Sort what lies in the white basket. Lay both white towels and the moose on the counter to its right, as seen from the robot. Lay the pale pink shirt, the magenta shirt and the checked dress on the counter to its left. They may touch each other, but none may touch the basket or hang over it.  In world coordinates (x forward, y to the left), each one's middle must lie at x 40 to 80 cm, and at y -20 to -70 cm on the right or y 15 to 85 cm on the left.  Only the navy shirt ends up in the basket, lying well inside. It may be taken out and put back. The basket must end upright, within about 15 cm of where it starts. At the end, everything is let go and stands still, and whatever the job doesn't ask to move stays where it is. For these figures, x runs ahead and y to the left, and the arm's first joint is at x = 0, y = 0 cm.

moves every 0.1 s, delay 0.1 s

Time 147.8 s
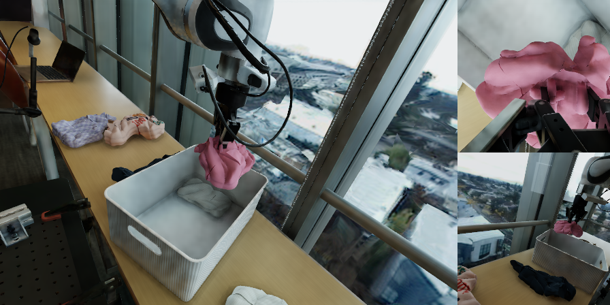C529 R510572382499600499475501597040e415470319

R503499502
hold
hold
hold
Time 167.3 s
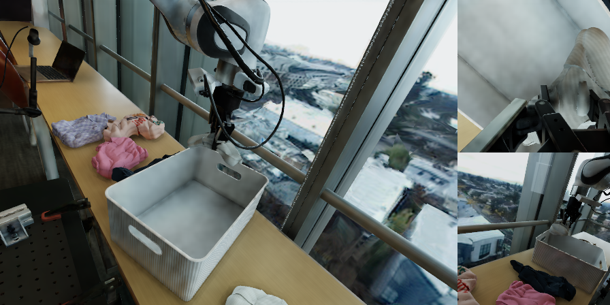C529 R506576391494600502472496596039e418473322

R502503501
R502502502
R503501503
R503501503
R503501503
R503501503
R503501503
R503501503
R503501503
R503501503
R503501503
R503501502
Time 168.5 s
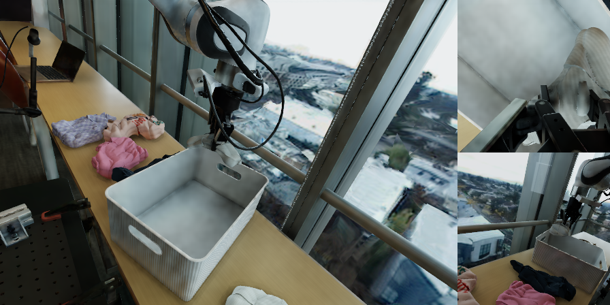C529 R506576391493600502472497596039e418473322

R502501502
hold
hold
hold
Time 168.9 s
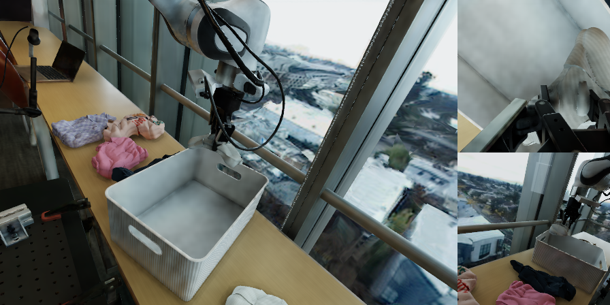C529 R507577391494600502472497596039e418474322

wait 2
R510497491500500499490
R520495483
R531493475499500498490
R538493469
R540493466498498498490
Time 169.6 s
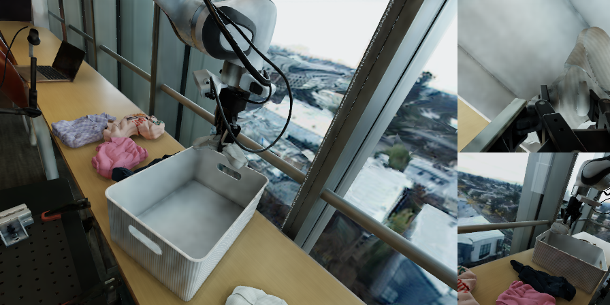C529 R512575388496600502474497596039e420474322

R539494466498498498490
R537495467497498499490
R536495467497498499490
R536496468497498499490
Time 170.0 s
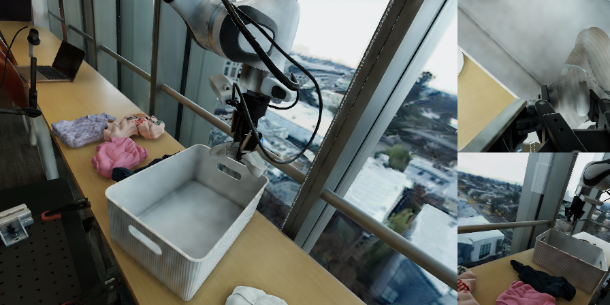C529 R524573378499600501474498596039e423476320

R537496467496498499490
R537497467496498499490
R537497467496498499490
R538498467496498499490
